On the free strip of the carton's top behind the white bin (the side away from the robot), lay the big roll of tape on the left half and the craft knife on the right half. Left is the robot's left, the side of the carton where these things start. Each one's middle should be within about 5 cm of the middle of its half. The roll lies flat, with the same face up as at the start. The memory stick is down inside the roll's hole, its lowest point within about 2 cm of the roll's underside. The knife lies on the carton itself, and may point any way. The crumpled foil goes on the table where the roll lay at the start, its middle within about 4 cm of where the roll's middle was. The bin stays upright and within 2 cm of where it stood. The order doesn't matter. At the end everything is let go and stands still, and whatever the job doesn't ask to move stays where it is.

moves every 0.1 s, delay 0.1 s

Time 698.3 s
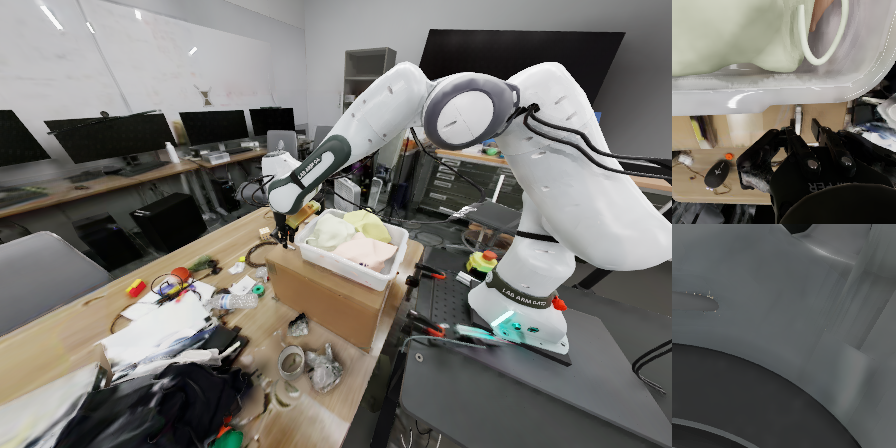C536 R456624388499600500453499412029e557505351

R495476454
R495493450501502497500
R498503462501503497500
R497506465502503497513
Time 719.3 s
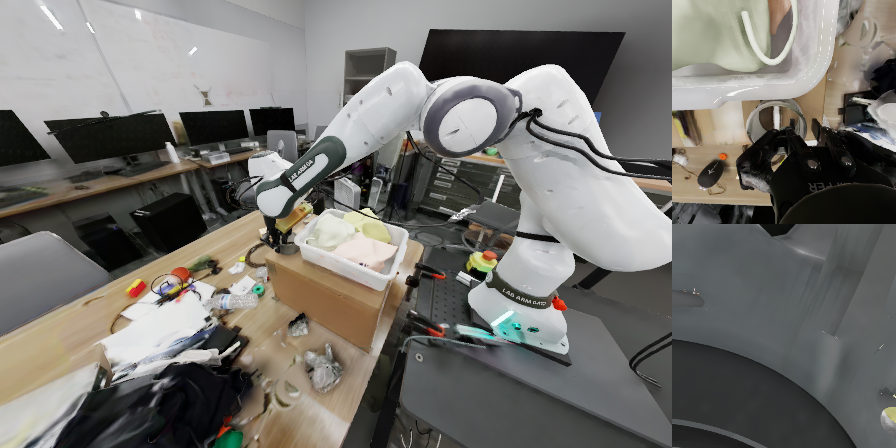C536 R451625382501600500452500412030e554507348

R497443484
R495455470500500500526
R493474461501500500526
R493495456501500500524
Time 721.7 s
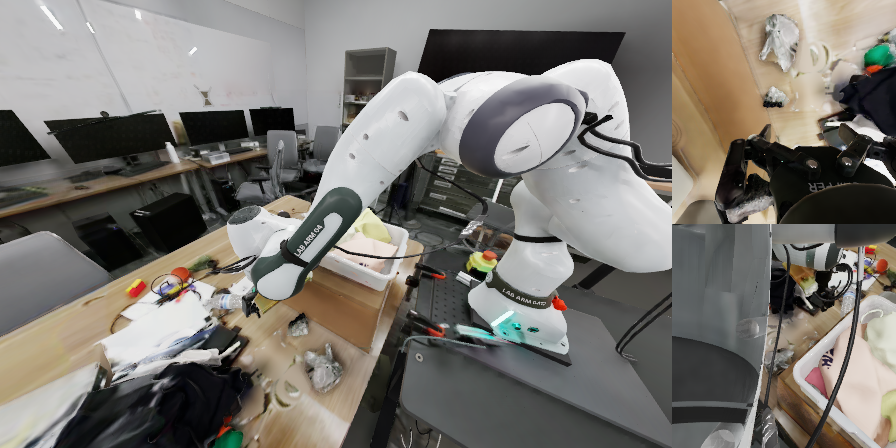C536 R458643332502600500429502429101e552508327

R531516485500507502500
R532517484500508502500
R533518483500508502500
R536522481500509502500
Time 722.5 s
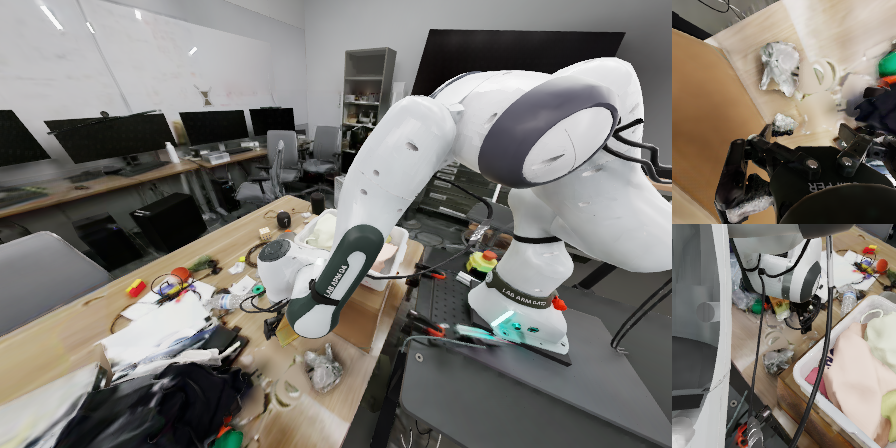C536 R475659321502600500418502443101e552508320

R528521485500507502500
R529523484500507502500
R529523483500507502500
R530523482500506502500
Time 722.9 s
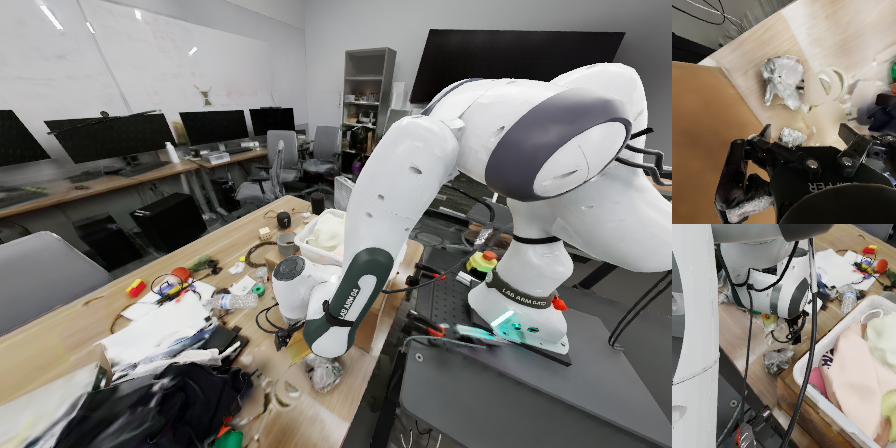C536 R483667317502600501413502450101e552511317

R528521482500505502500
R525518483500503502500
R521513486
R518510488499502502500
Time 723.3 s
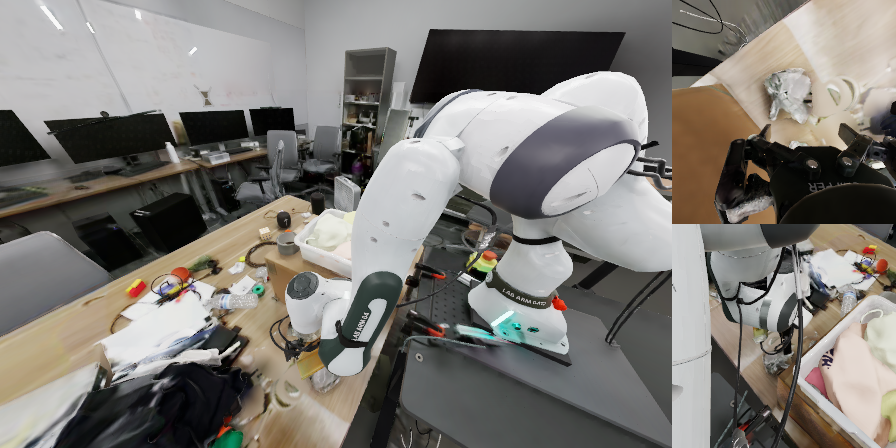C536 R489674313502600501411503454101e551513313

R515507490
R513505491
R512504492
R512504491
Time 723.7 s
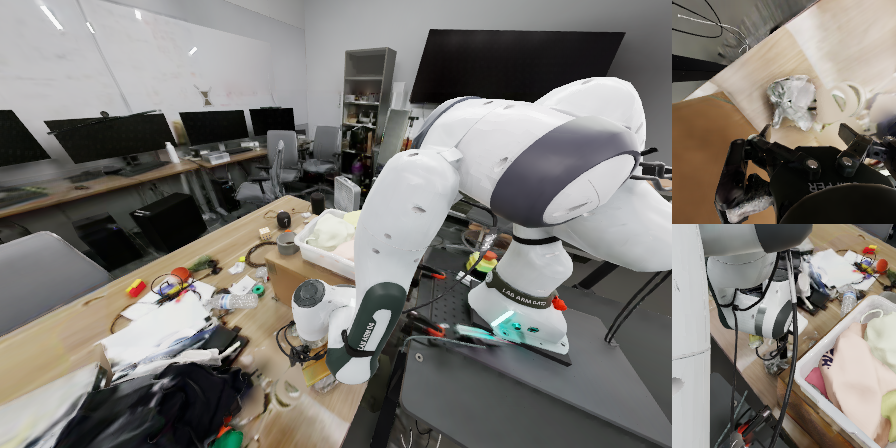C536 R492677311502600501411502455101e551515312

R513504491
R513504491
R511502492
R509500494
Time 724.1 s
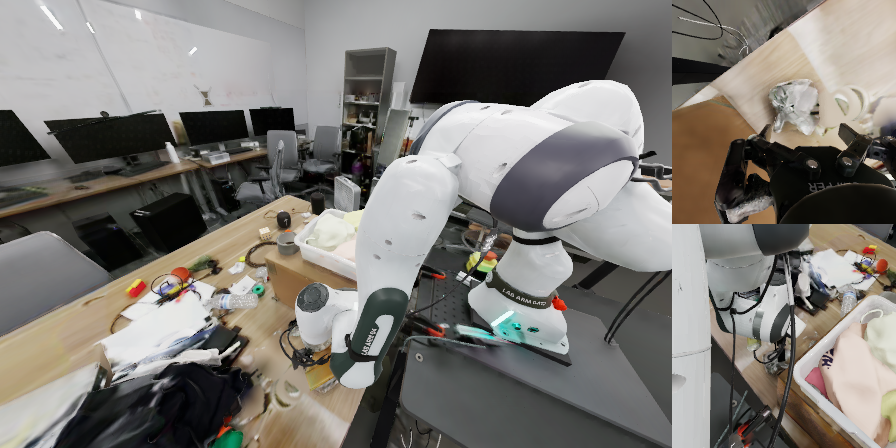C536 R494678310502600501411502455101e550516311

R507498495
R506497495
R506497496
R505496497
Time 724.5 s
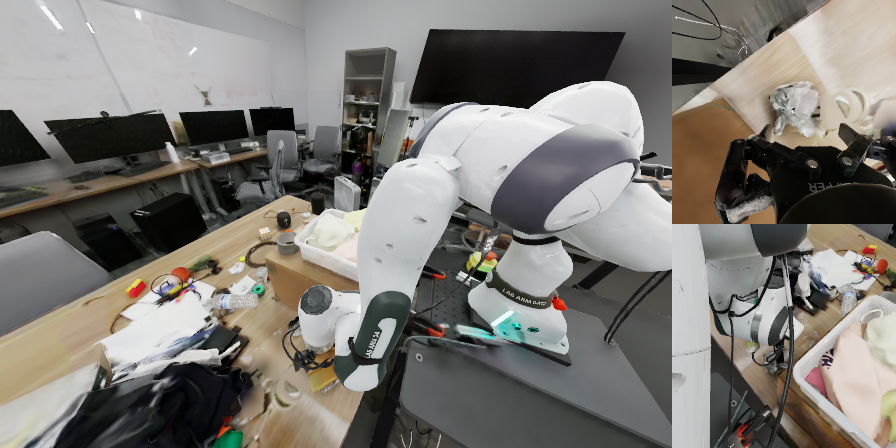C536 R495679309501600501411501455101e550516311

R503495499
R501495500
R500495500
R500495500
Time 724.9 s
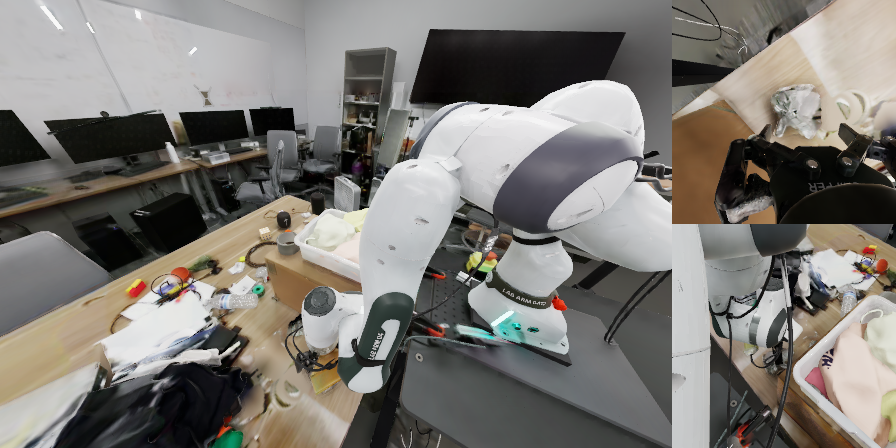C536 R496679309500600501411500455101e551516311

R500497500
hold
hold
hold
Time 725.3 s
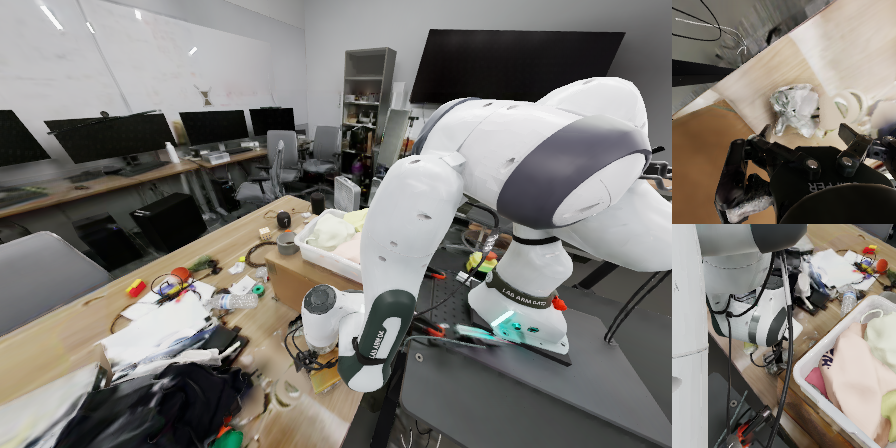C536 R496678309500600500411500455101e551515311

hold
R502512500
R503523499
R503534499
R501543499
R496538499
R492538499
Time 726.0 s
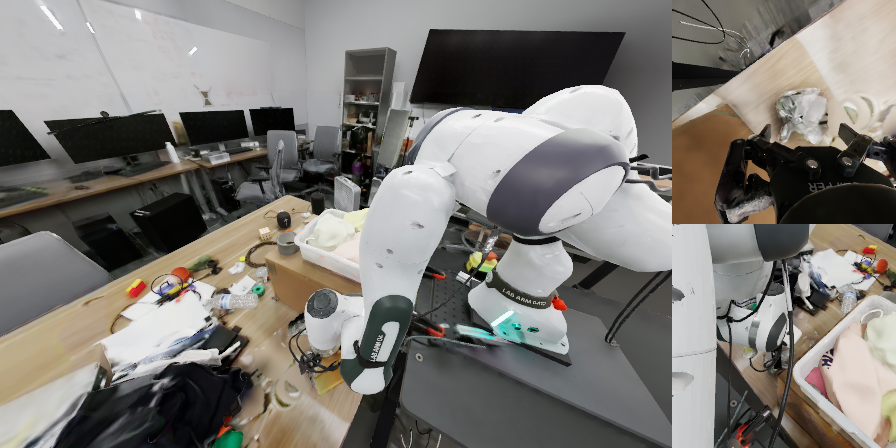C536 R499684308502600500411502455101e549519311

R490536499
R489533499
R490527500
R490525500
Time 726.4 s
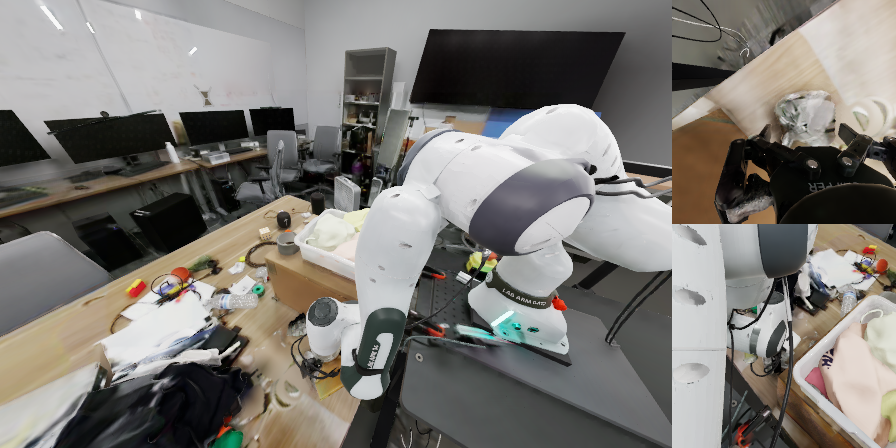C536 R499691308502600500411502455101e547525311

R491523500
R491522500
R491522499
R492522500
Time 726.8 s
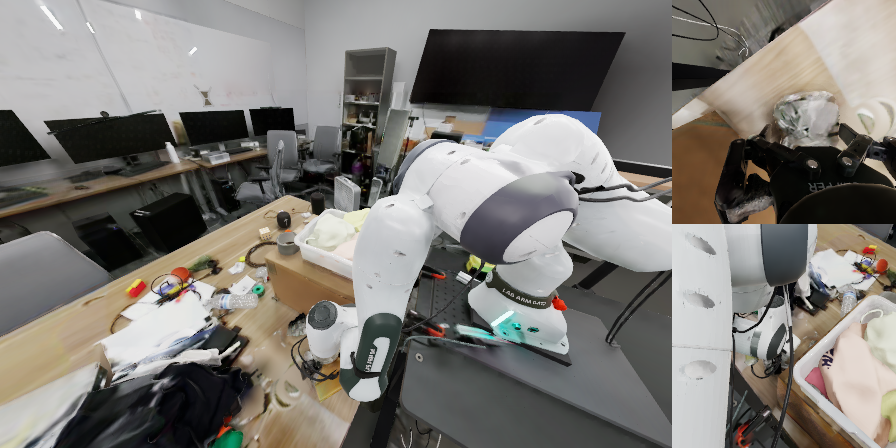C536 R499694308502600500410502455101e546528311

R492523500
R492521500
R492518500
R492515500
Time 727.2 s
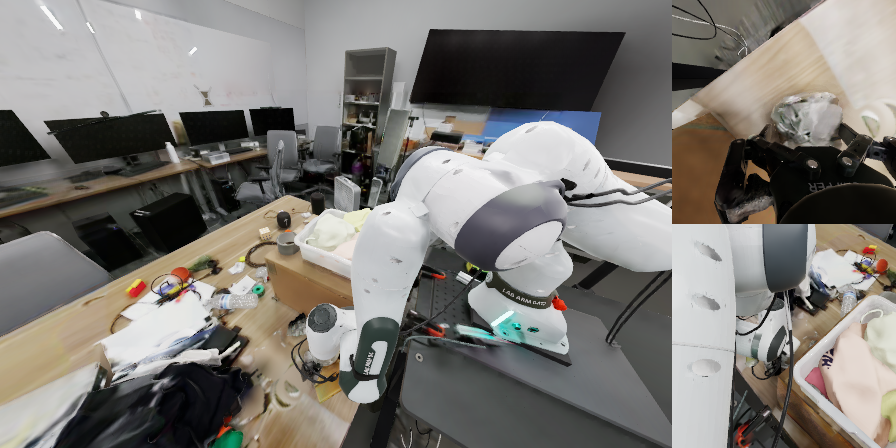C536 R499697308502600500410502456101e546531311

R493513500
R493512500
R495511500
R496508500
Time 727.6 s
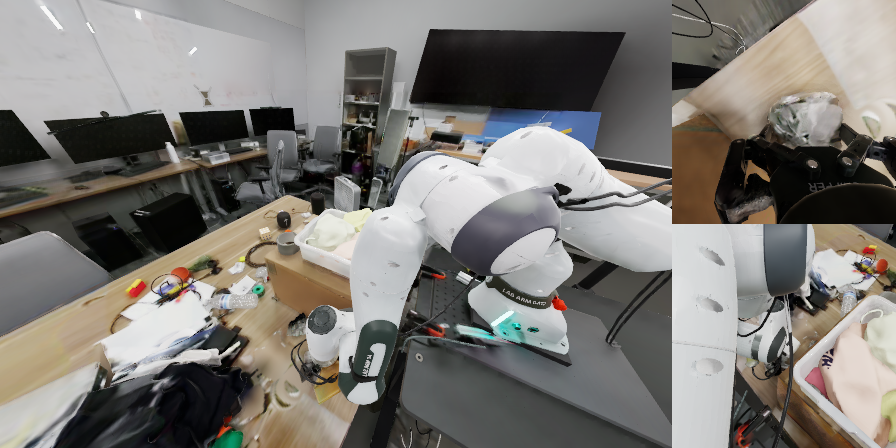C536 R497698308501600500410501456101e545533311

R498505500
hold
hold
R500497500
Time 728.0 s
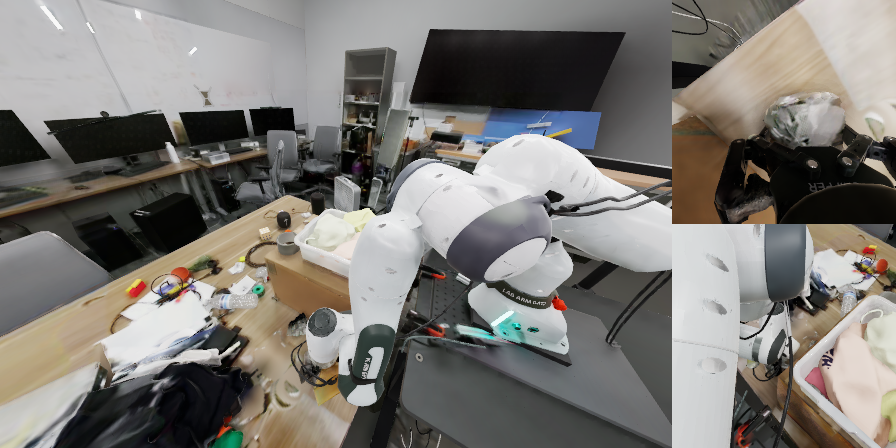C536 R497701308500600500410500455101e545535311

R501497500
R501497500
R501497501
R502497500
R502497500
R502497500
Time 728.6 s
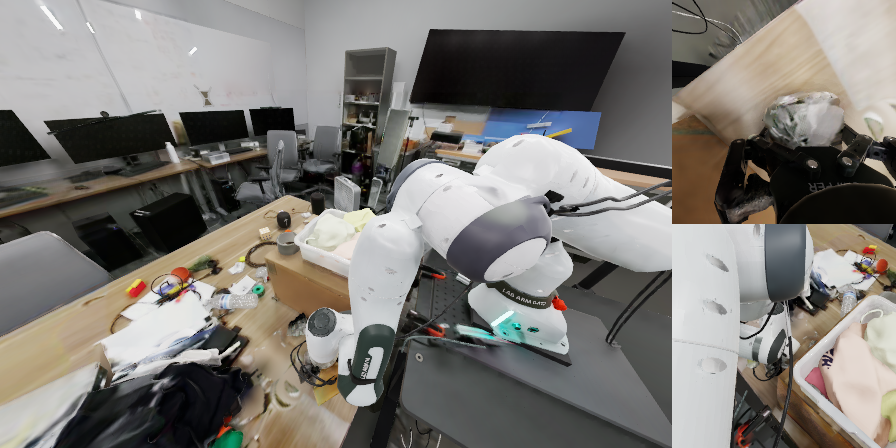C536 R496701308500600500411500455101e545535311

R502497500
R502497500500500499460
R502497500500500499460
R502497500500500499460
